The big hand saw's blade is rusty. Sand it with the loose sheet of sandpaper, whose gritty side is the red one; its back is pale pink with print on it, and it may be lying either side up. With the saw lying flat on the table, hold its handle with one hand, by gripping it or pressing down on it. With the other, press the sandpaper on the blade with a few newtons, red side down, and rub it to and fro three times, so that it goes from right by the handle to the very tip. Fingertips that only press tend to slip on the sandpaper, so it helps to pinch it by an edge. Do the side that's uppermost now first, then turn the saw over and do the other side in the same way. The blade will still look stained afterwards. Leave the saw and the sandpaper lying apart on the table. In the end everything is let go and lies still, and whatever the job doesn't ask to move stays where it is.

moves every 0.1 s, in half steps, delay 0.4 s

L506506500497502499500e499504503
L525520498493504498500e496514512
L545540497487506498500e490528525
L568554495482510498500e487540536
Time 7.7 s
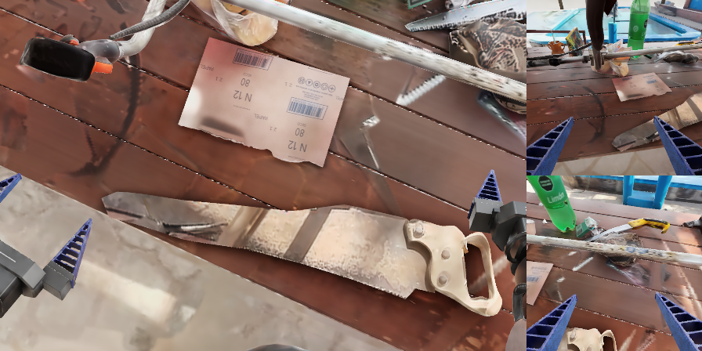C576 R583730307512558580599499485103e560724203 L438732301551530581585498448103e388668195

L582558497483512500500e485548548
L585556500484512502500e485552558
L584550504484510503500e488552568
L577538513492506507500e489550576
L566520525499502509500e491544582
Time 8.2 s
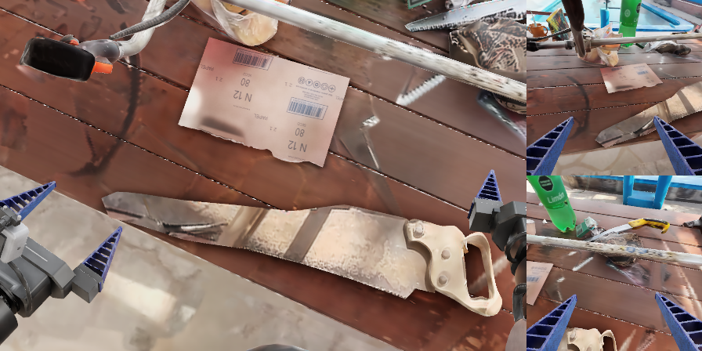C576 R583730307512558580599499485103e560724203 L448742300555538575582492444103e386674201

L559504534505498507500e496540584
L553484541511496502500e499532581
L542472540515494501500e501524574
L533462539518494498500e504516564
L527458533518494496500e504510554
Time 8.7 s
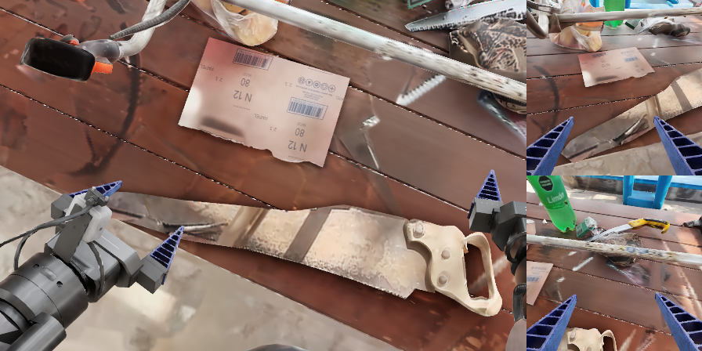C576 R583730307512558580599499485103e560724203 L466752304555547569581492442103e383685218

L519466525514496497500e503506539
L514476514509498497500e502504525
L506490504e501500510
hold
hold
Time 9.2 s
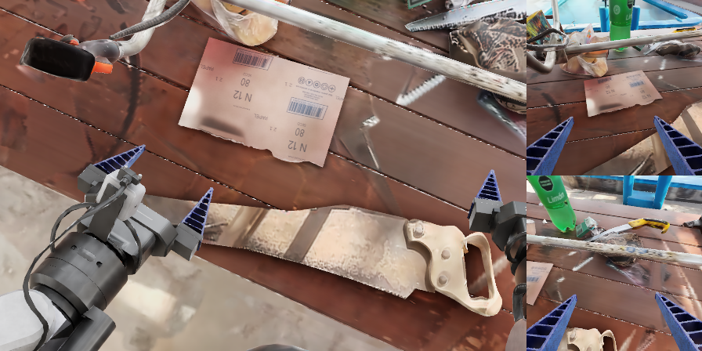C576 R583730307512558580599499485103e560724203 L474744314550537578584500446103e383690234

hold
hold
R498516488487498500460 L524510513498498501460
R496532476473496501460 L548522523498496501460
R498524482477496502460e559486511 L548518521500496500460
R497522484479496501460e568482508 L545522520498496501464
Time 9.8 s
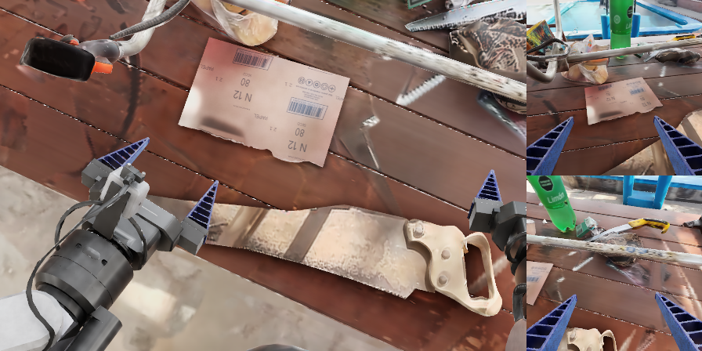C576 R583730307512558580599499485103e561724204 L475742315550534580585500447103e384692237

R497534473472494499472 L554528526498496501477
R493526481479494501488 L545520520498496501491
R496526482477496502500e548480515 L543522521
R495532474471494502500e560472519 L554526526498496501500
R500524481477494500500 L543522521
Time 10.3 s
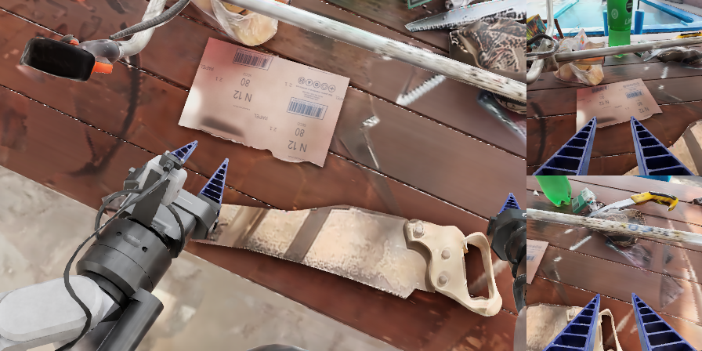C576 R582737302509574567599498488037e570721207 L486747320547536581586500450041e393703243

R497526480477496502500 L543522521498496501500
R495534474473496501500e543472521 L552528526497494503500
R497526480477496502500e551468512 L546520522
R500528483477494500500 L543522521498496501500
R497534480472494499500 L551530524
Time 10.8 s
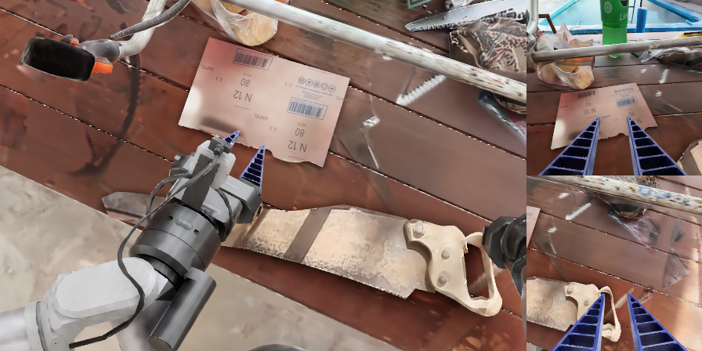C576 R581744296505586550600498493031e580717212 L498753326544537582588500453036e406713248

R498528482477496500500e542462521 L545522520500498500500
R501530485477496500500e528468526 L542522521499496503500
R500534487477496500500 L548524521
R499530490477496502500 L545520520498496501500
R498518494485496501500e517476519 L523514511
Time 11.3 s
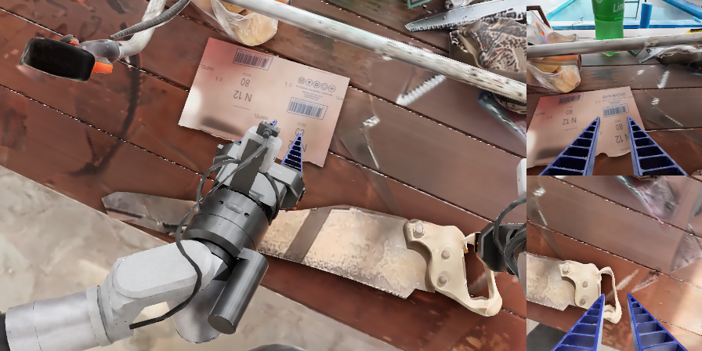C576 R580752290502596529600498498031e589709218 L510759332541539583590499456036e421719253

R501514496489498500500e521474516 L518510509
R502516495489498500500 L519512512
R499516496489498500500 L523510511500498500500
R497514497490498501500 L519508510
R497512497492498501500e520472514 L515508507e517496517
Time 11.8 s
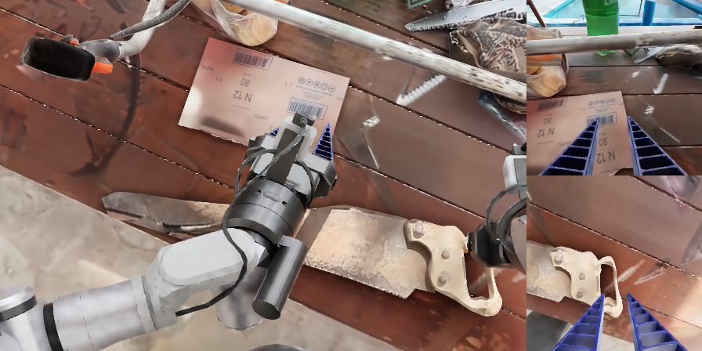C576 R579758288500599513600499501031e594703224 L519763336538540584591500459036e432722256

R499508496494500500500e526464512 L511506507e511494519
R506506498495498498500 L508506506499500503500
R501508497496498499500 L508506504
R499508498496500499500 L511504502
R497508499494498502500e515472514 L510506503
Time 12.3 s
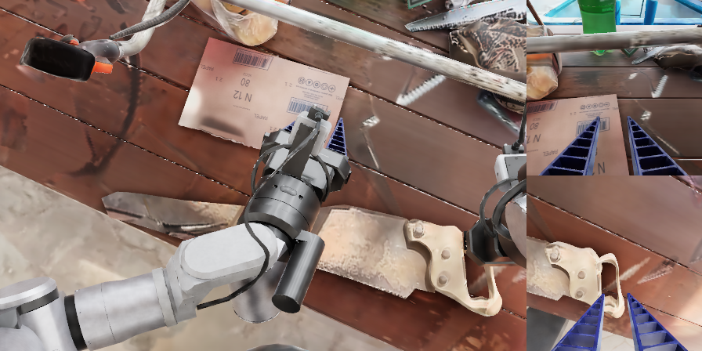C576 R579762287499600505600500502031e596699228 L524765339537540584592499460036e438722258

R497504499e521464512 L507504502
R508500499 L504500501e503494514
Le501494515
hold
hold
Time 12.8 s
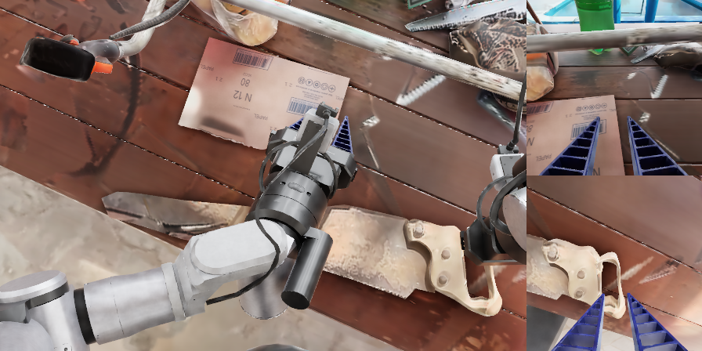C576 R578763287499600500600501504031e598695230 L526766340536541584592500460036e440721260

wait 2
R506516498 L497524499
R509530497499502498500 L496544499
R511532494 L494550496
R505524496e508490499 L499536496
R501522497e511488500 L501524497
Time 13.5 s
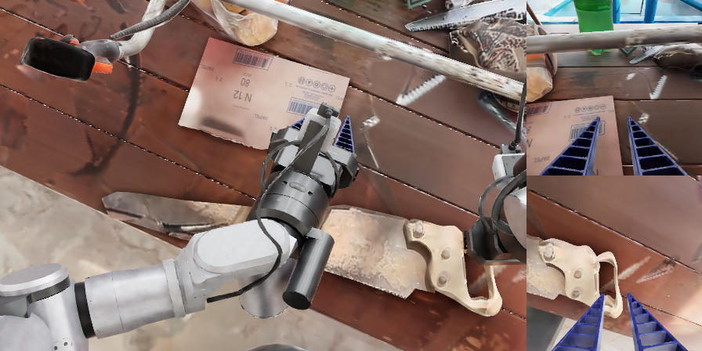C576 R579764287499600501600501504031e599693230 L526767340536540584592500460036e441721261

R504522499 L501516497e503494514
R500520500 L502510499e500492517
R499516498 L499506503
R497514499 L498508501
R497514499 L500508500
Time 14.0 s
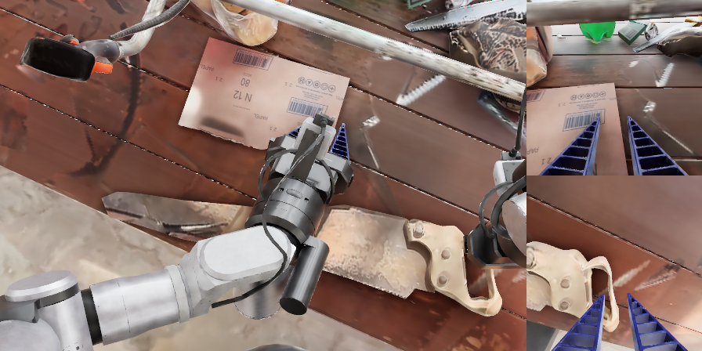C576 R581770286500600500600500503031e600692230 L525776339536541584592500460036e442721260

R497512499e503494501 L502506499
R497512499e504494501 L504506499
R502508499 L504504499e503494514
R500504500 L504502499e501494515
hold
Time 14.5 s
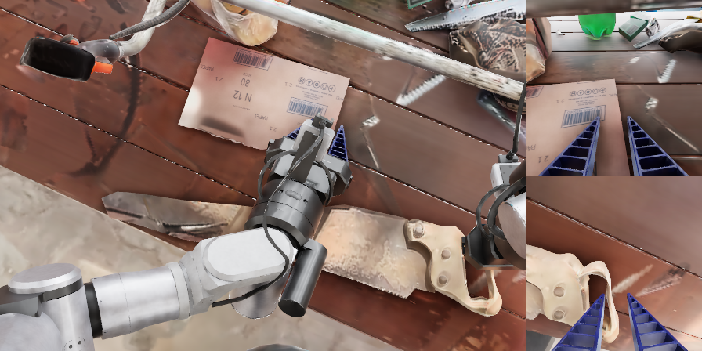C576 R581775286500600500600500503031e599693230 L525778339536541584592500461036e443721262

hold
hold
hold
hold
hold
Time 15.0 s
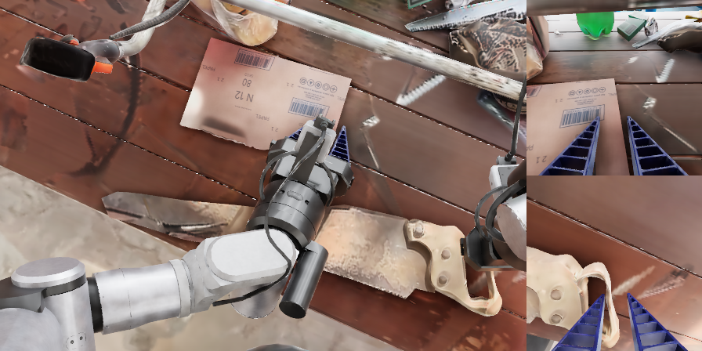C576 R581775286500600500600500503031e600693230 L526778339536541584592500460036e443720263

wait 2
L498506501
L498508501
L499508498
L499508496
L499508496
L499508496
L499508496
L499508496
L499508496
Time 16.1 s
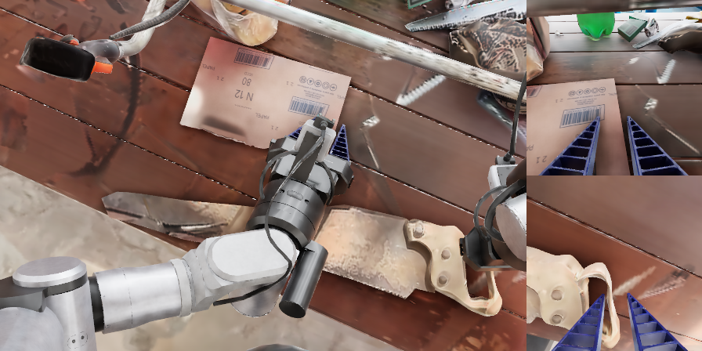C576 R581775286500600500600500503031e599693230 L526778340536540584592500460036e443720263

L499508496
L499508496
L499508496
L499508496
L499508496
L499508496
R496500499501500502469 L499506496498500501464
R491500499501500502469 L498504494498500501464
R491500499500500500483 L500502494498500501478
R496500499500502500493 L499504496498500501493
R496500499500500500493 L499504496500500500493
R497500499500500500493 L499504496500500500493
L499504496
hold
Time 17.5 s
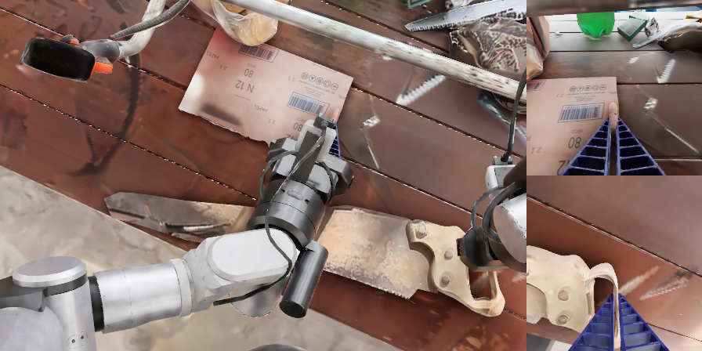C576 R580776286500600500600500503007e599693230 L526778340536540584592500460009e443720263

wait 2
L499500498497500499523
L499498498497500499523
L500494500500500500517
L495490504
L500490513
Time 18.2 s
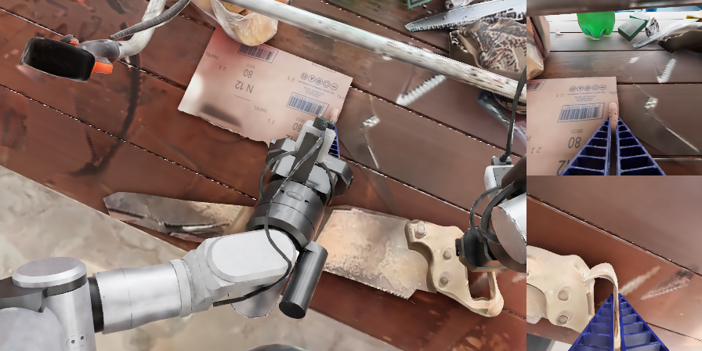C576 R580776286500600500600500503007e599693230 L526778340536540584592500460011e443720263

L507490519
L509490520e510490522
L508490516e508488523
L505490513
L503496509
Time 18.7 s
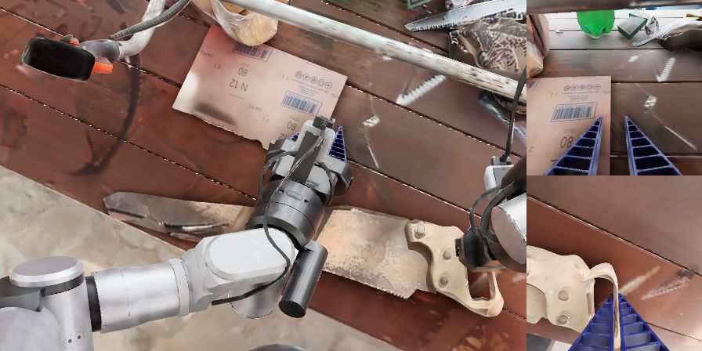C576 R580776286500600500600500503007e599693230 L525778340536542583592500460030e443720263

L505500507
L506504504
L503504503
L502504499500500500470
L502504499500500500470
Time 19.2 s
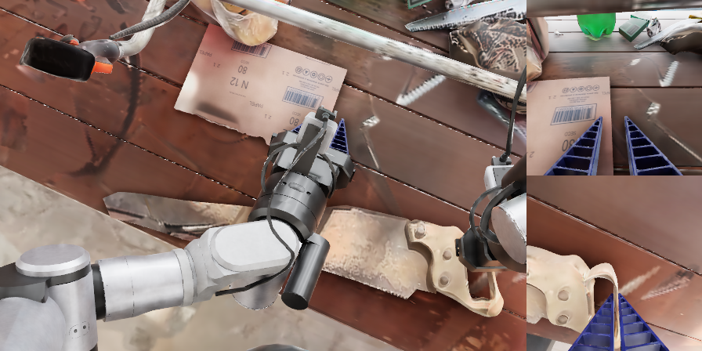C576 R579776286500600500600500503007e599693230 L526778342536541584592500461030e444718266

L503504497499502498483e501494510
L505504496497502499492e500494511
L502504495498502501492
L502504495498500501492
L502504495
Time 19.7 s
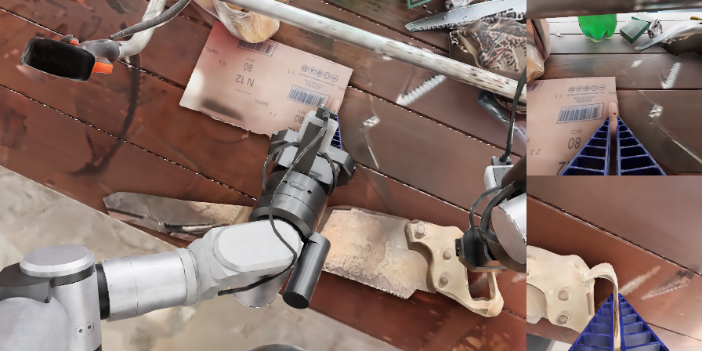C576 R579776286500600500600500503007e599693230 L526778343536540584592500461009e445718266

L502504495
L502504495
L502504495
L503504497
L503504497
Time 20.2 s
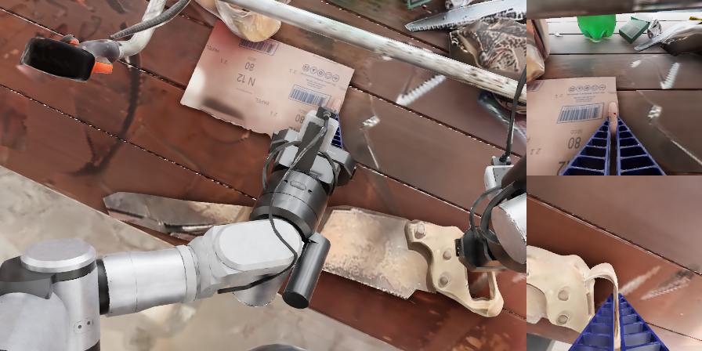C576 R579776286500600500600500503007e599693230 L527778343536540584592500461009e445718267

L502504495
L502504495
L502504495
L502504495
L502504495
L490496472499504498493
L479490448
L471484442501504497493
L473478448502504495493
L455472469504502494493
L444470486504500492493
L461478499
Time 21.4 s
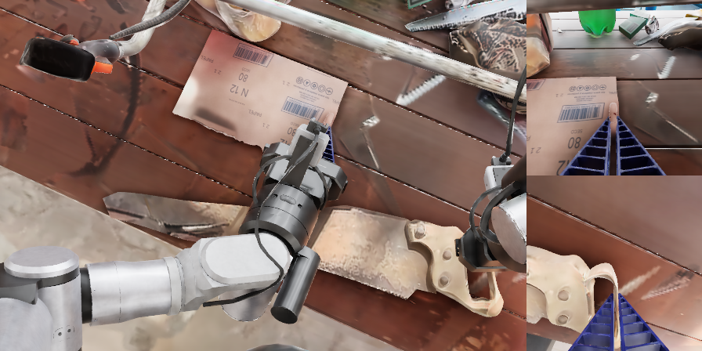C576 R579776286500600500600500503007e599693230 L523778336537541583591500459009e439718265

L465476504
L448470510504500494493
L445474511504498494493
L450474507502498495493
L446468509504498492493
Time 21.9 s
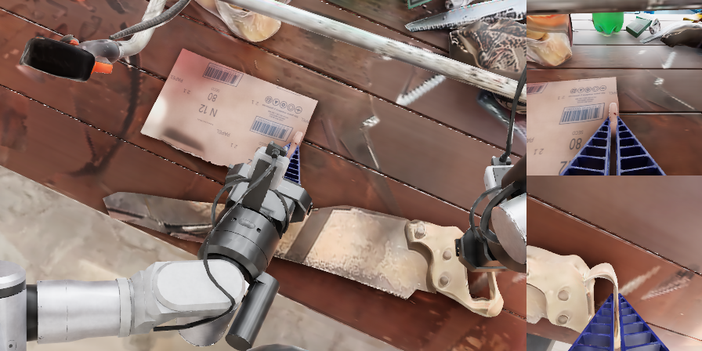C576 R579776286500600500600500503007e599693230 L511774330539539583591497459009e424717262

L448472510504498494493
L454468501504500494493
L449460499504502494493
L460466499
L464456489504500494493
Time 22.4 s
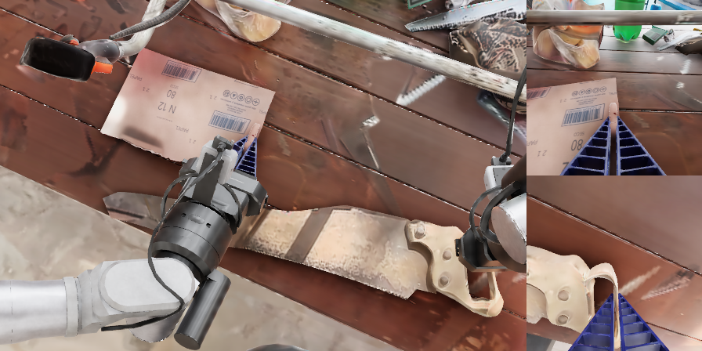C576 R579776286500600500600500503007e599693230 L495770331538536585592495461009e411712260

L457442481506502492493e446462474
L447436476506502492493
L451432475506502492493
L476458485504502494493
L497480499
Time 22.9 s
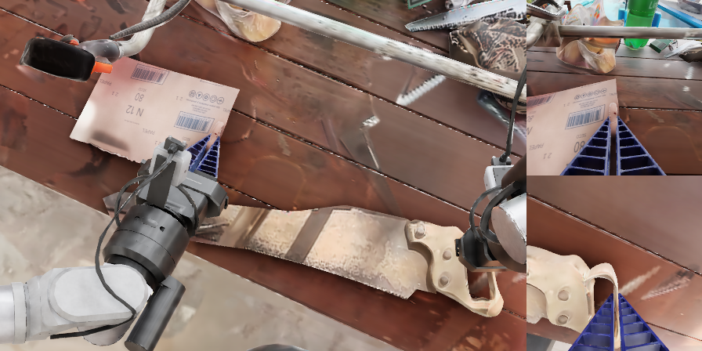C576 R579776286500600500600500503007e599693230 L482762329540534585592492460009e399704258

L508488504
L508488504
L508488504
L508488504
L505492502
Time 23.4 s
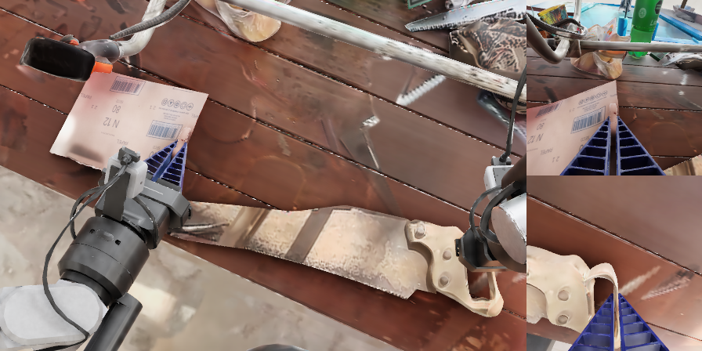C576 R579776286500600500600500503007e599693230 L474754325541531586591490460009e390695253

L503494501
hold
hold
hold
hold
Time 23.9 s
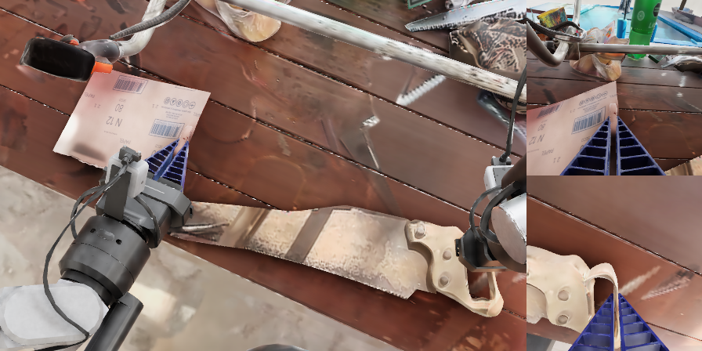C576 R579776286500600500600500503007e599693230 L474753325542530586591490459009e390695253

R500494500501500504493 L501500502
R500488500503500508493 L503502501
R489488510502504506493 L503504501
R475490519503508501493 L502506499
R452494526503512501493 L502506499
R439496530503514501493 L502506499
R449498524501510502493 L502504499
